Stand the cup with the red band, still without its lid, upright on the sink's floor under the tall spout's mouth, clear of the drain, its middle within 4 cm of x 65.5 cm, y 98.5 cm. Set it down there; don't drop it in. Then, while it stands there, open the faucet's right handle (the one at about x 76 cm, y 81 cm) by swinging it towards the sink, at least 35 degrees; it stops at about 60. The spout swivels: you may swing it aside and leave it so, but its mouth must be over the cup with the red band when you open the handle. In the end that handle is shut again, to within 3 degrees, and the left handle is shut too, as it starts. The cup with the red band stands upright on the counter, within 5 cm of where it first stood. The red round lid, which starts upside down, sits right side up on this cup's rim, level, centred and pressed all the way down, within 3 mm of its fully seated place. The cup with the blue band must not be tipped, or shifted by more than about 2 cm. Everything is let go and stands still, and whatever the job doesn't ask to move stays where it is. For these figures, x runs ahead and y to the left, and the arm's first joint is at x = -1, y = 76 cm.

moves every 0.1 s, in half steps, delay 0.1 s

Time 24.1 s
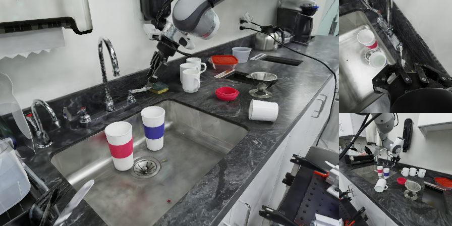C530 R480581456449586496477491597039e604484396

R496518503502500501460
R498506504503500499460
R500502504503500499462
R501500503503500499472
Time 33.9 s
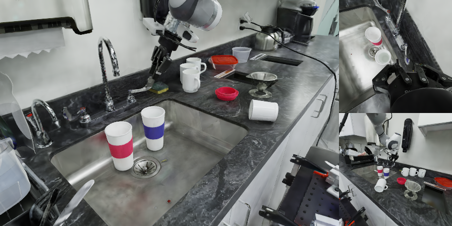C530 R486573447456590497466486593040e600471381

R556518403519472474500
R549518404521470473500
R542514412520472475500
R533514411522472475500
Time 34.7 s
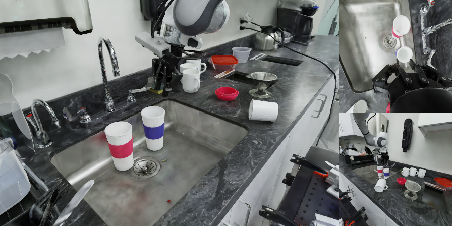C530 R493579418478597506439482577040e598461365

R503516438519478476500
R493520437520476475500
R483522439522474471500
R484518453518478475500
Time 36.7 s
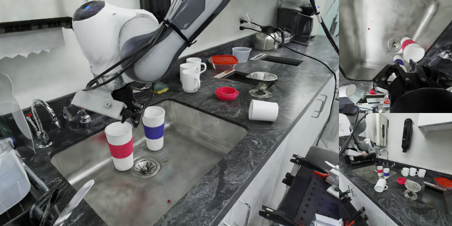C530 R468591395508593535410492542040e570476362

R478518511503492490500
R485518512503492490500
R489516512502492492500
R491514513502492492500
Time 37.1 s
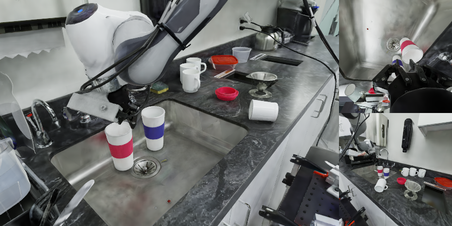C530 R467592395508593535410492542040e569478363

R493512512502494492500
R493512512502494492500
R493512510501494494500
R493510505
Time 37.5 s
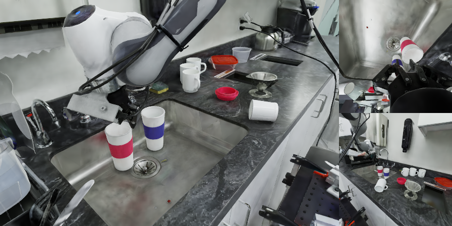C530 R466593396510593536409494540040e568479363

R496506503
hold
hold
R503496499
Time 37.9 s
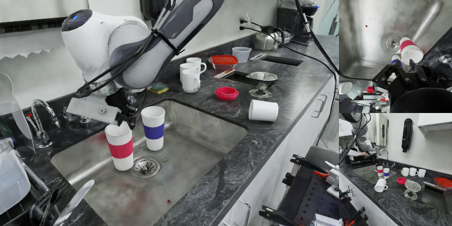C530 R465594396511593536408495539040e566481364

R503496499
R503496499
R503496499
R503496499
R503498499
R503498499
R503498499
R506514506
R508530511
R508540515
R503540511
R501542507
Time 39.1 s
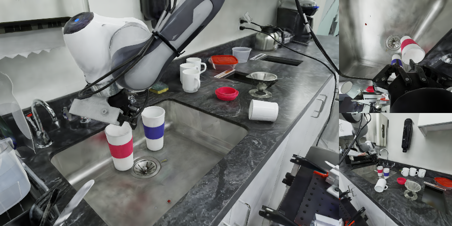C530 R467596399512592537408497539040e566482364

R495540504
R493538505497500505500
R493536505497500505500
R492530502499500506500
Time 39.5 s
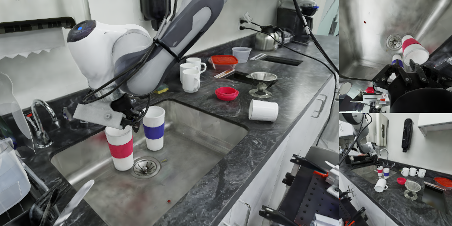C530 R468599399513592537408497539040e565483365

R489530503499500506500
R489530503498500508500
R490528502498502508500
R490528502499502506500
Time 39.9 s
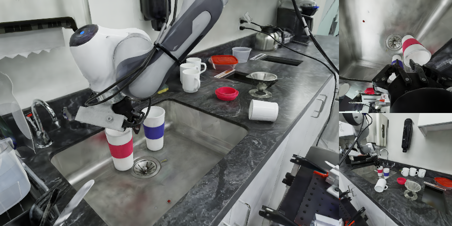C530 R468601400513592537408497538040e565484365

R491526500497502505500
R489522499499502506460
R489520499498502508460
R488518498498502508462
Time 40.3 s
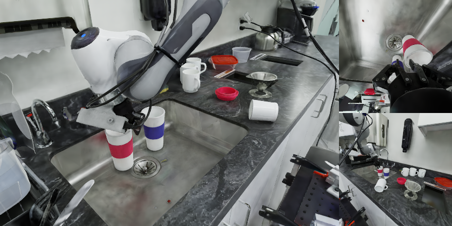C530 R468602401513592537408497538028e565484366

R488516498498502508471
R490516497499502506481
R495516497498502504490
R497516496498502504493
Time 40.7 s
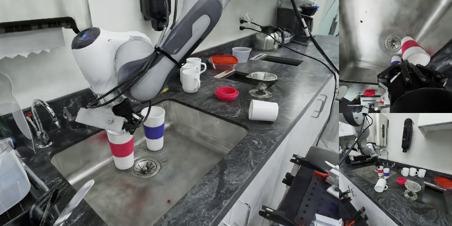C530 R467603401511592537408496539007e564484366

R497516496498502504493
R496514498498500504493
R496516498
R498516499
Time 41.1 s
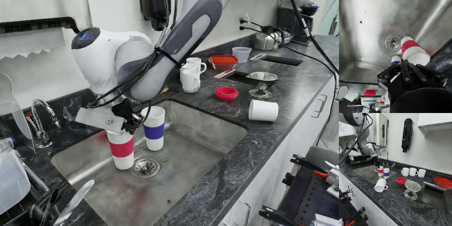C530 R467603401511592537408495539007e565483365

R498516499
R498516499
R498516499
R498516499
R499516497
R499516497
R498516499
R498516499
R499514497
R499516497
R499516497
R499516497
R499516497
R499516497
R499516497
R499486497
R499458497
R519436472
R542414446
R561402428
R574400419
R582406421
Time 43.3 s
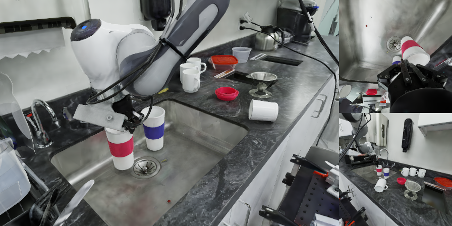C530 R471594392509593537408494538007e570477362

R571424443
R572430445
R573432444
R575428436
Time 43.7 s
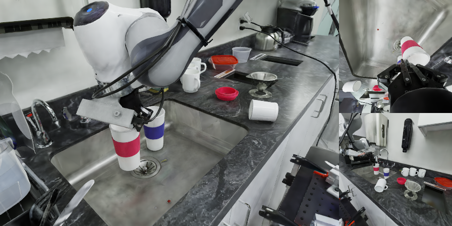C530 R477589384510592537408495538007e576470357

R563436450
R565432446
R568432443
R573428435
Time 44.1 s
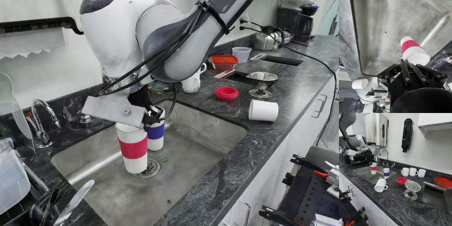C530 R485583375510593536408495538007e583463351

R563436450
R564434448
R567434447
R573434439
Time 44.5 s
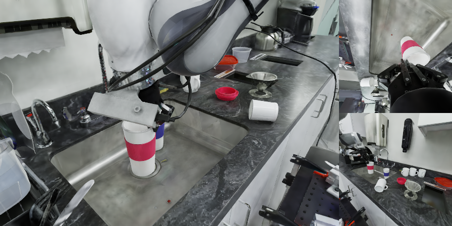C530 R491579368510593536408495539007e589459345

R561440453
R565440451
R568438448
R574436437
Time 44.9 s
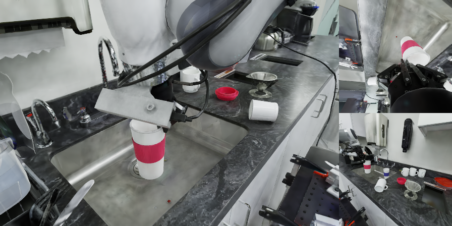C530 R498574360510593535409495540007e597455337

R560442450
R566440449
R569440446
R578440437e599492424
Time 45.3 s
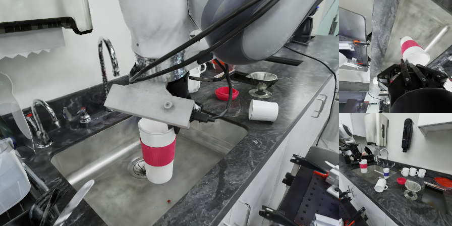C530 R504569352509593535409494540007e605453329

R566446451
R570444449
R574444446
R573446448
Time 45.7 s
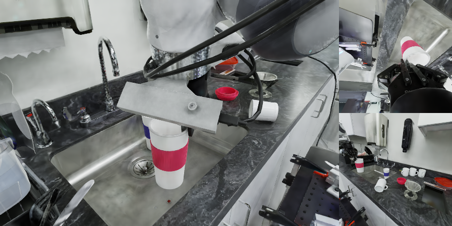C530 R511565343509593536409493540007e614452322

R573448448
R570450453
R564456459
R553462469
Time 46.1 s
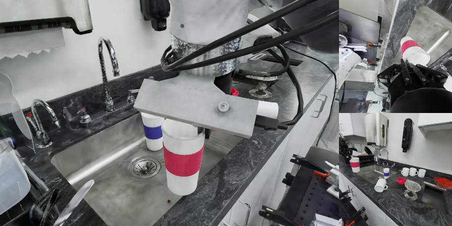C530 R519561335509593536409493540007e623452317

R548470473
R543476478
R541480479
R538480479
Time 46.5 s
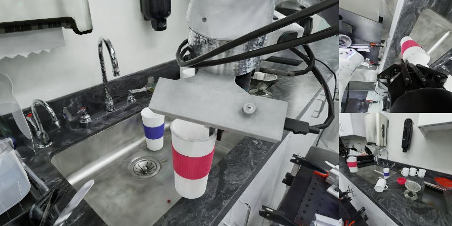C530 R523560332508593537409493540007e628453315

R533480481
R531484485
R529488484
R529492484
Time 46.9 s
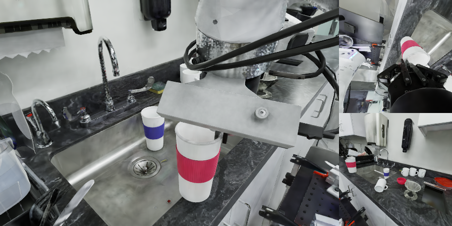C530 R524561331509593537408493539007e629453315

R525490486
R523486487
R519484490
R516482491
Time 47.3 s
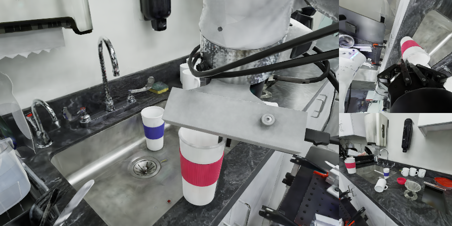C530 R525562330509593537408494539007e630453314

R516482491
R515482490
R515482492
R513486498
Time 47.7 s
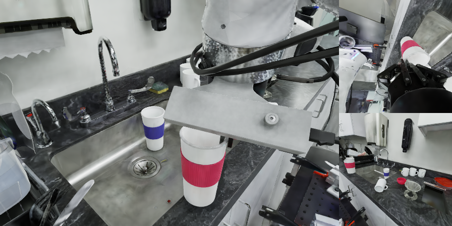C530 R527561329509593536408494539007e632454313

R508490502
R504496505
hold
R496504503
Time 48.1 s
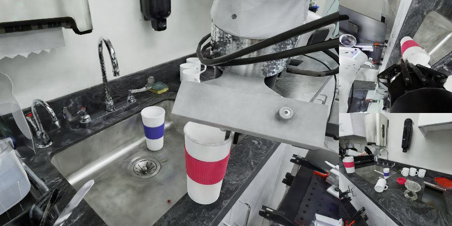C530 R528559329509592537408494538007e634454312

R496504503
R496504500
R496504498
R495504497
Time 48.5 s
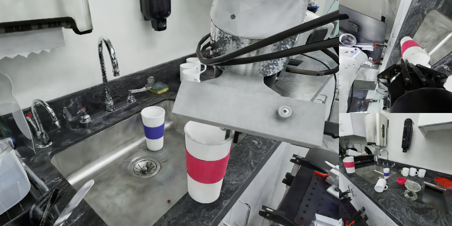C530 R528559329510592537408494539007e634454312

R495502497
R495502497
R495500497
R495500497
R495498497
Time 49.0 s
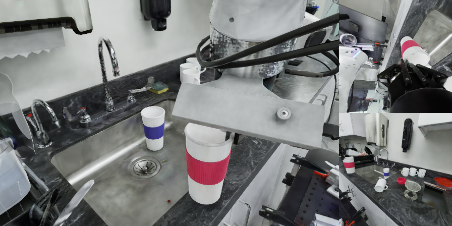C530 R528560329510592537408495539007e633454312

R495508497
R494516499
R496520500
R496522500
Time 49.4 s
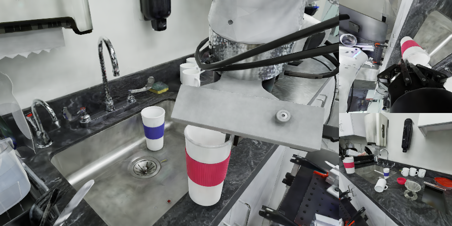C530 R528561329511593536408495538007e632454313

R496524503
R496522503
R498522504
R500522504
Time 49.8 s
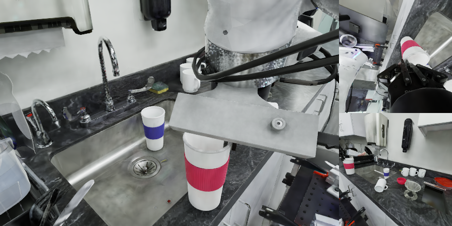C530 R527563328511593535408497538007e630454313

R502522505
R501520507
R502516508504502505493
R502512510504502505493
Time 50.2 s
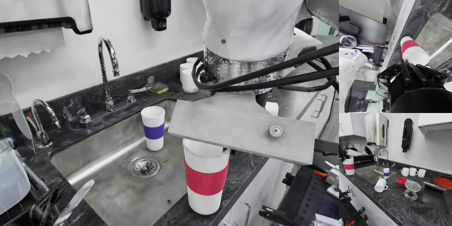C530 R527565328511593535408497538007e629453314

R502508510504502505493
R500508509504502505493
R501506507504502505493
R502506508
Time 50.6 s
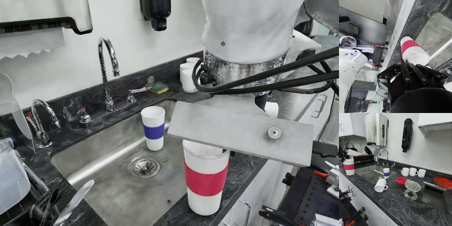C530 R527566328511593535408496539007e629453314

R502504508
R503502506
R504502502
R504502500
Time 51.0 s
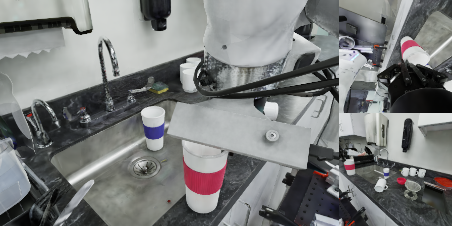C530 R527566329510593536408495539007e629453314

R504502500
R504500500
hold
hold
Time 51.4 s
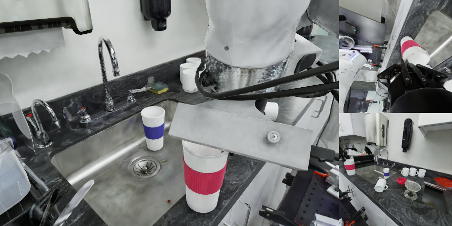C530 R527566329510593537408494539007e629454313

hold
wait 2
R500500500499500497533
R500500500499500497533
R500500500499500497533
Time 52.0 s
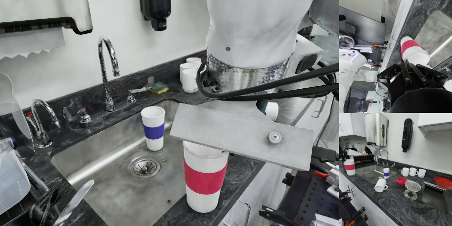C530 R527566329510593537408494539016e630454313

R500500500499500497524
R500500500499500497515
R500500500499500497506
hold
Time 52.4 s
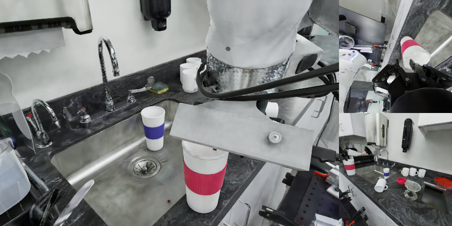C530 R527566329510593537408494539040e630454313

hold
hold
hold
hold
hold
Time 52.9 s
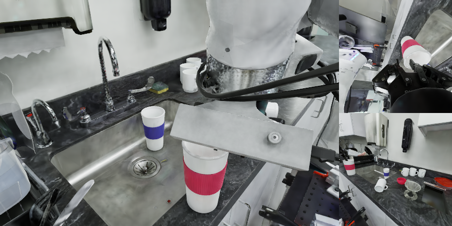C530 R528566329511592537408495539040e629453314

R496498498
R496464486
R493432476
R501436507503504499500
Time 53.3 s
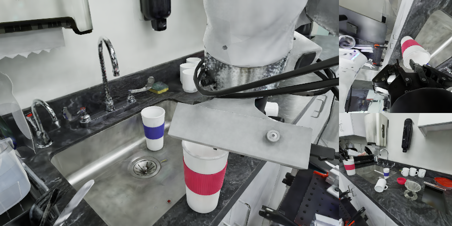C530 R527563328512592537408496539040e629453314

R510454541506506497500
R519478562506508497500
R525496581507508495500
R527506589510508494500
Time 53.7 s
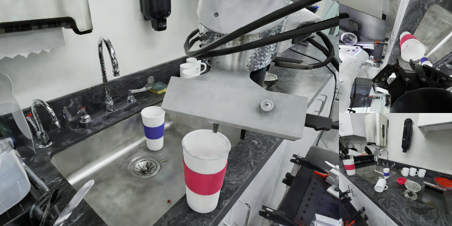C530 R528558334515591538410497543040e630453314

R530512597511510492500
R527512573507506495500
R525514572507506495500
R525516577508506493500
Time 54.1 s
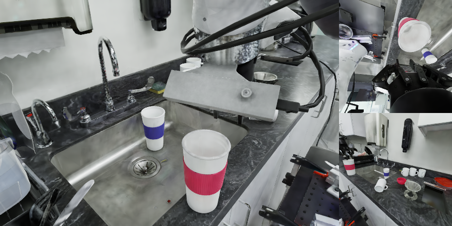C530 R531558347520589541412498547040e628453314

R526518588510508494500
R522518570507506495500
R521520572506508494500
R521522575507508495500
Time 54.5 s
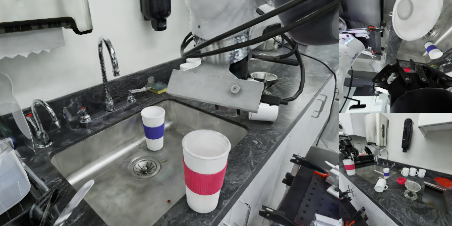C530 R534560359526586544414500551040e625453315

R522524586508508493500
R519522567506506497500
R516526567506508497500
R516526572508508498500
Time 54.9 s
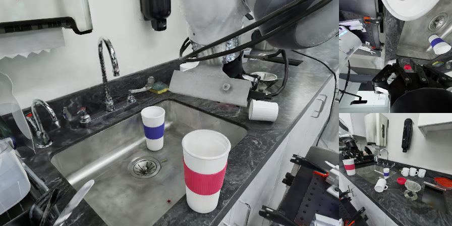C530 R538562372533582547416502554040e621452318

R517528584508508498500
R511526565507508499500
R508530566506508501500
R506530569507508499500
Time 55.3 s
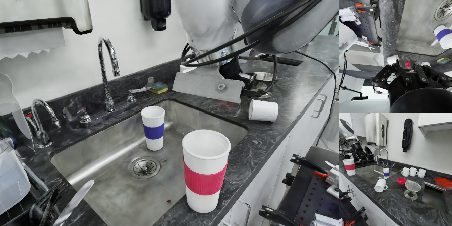C530 R541564382538579549418504558040e617452321

R507530581509510500500
R503528563506508501500
R502530564506508501500
R502532569506508501500
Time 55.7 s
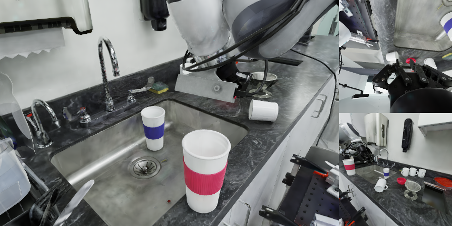C530 R545566394543575551421504561040e611452328

R506532578507510499500
R502530560504508500500
R505532564504508500500
R507532567507508499500
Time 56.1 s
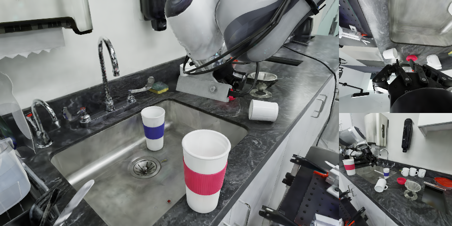C530 R547569406547571552424504565040e607452335

R512534576508510498500
R508530558506510501500
R509532559505510498500
R513530566506510497500
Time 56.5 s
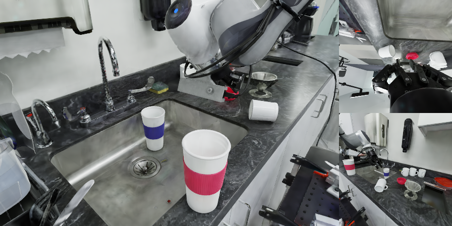C530 R550573415551569552427503568040e603454342

R517532575509510496500
R513528557505508498500
R515532558505510498500
R515530562508510498500
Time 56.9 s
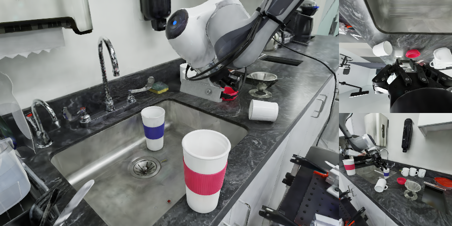C530 R554576426556565552430503571040e599456350

R519532571509510496500
R512530554506508497500
R516534556505508498500
R517534561508510498500
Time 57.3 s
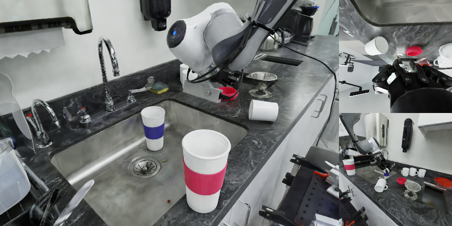C530 R558579437560560552433503574040e596459357

R522534566508510498500
R517530554505508498500
R512530545505508498500
R509526539504506500500
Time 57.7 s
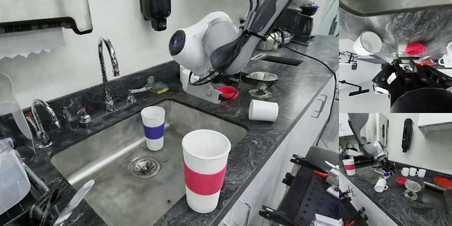C530 R563583447565556551436502577040e593463364

R505524532504504500500
R504522527504504502500
R502518522504504502500
R501516516
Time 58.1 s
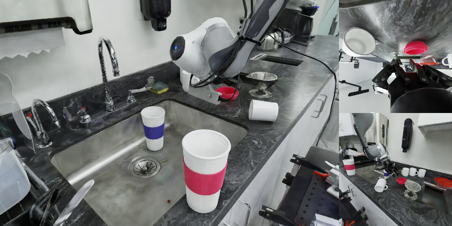C530 R566585452567554551438502579040e592465369

R498514512
R499514511503502504500
R499512511
R499514511504502502500
